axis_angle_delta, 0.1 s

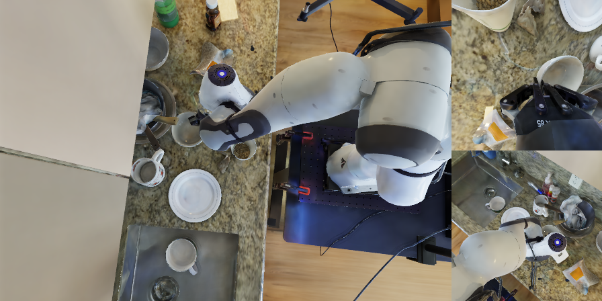R 531 -102 218, 18 11 -98, 85 48 21, 9. Camera 431 149 1181, 1 -16 -99, -99 -10 0

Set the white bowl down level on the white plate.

position: -3.1 3.1 4.3; rotation: -0.14 -0.04 0.99 3.0; gripper: 0.0
